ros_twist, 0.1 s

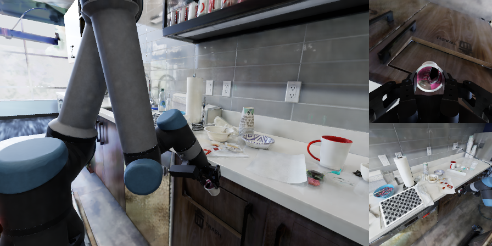R 460 -57 -53, 54 -10 -83, -25 93 -27, 39. Camera 18 -437 287, 62 75 -22, 77 -63 4

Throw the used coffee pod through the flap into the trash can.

twist: {linear: {x: 0.012, y: 0.000, z: -0.052}, angular: {x: -0.03, y: -0.12, z: 0.00}}
gripper: {position: 0.000}
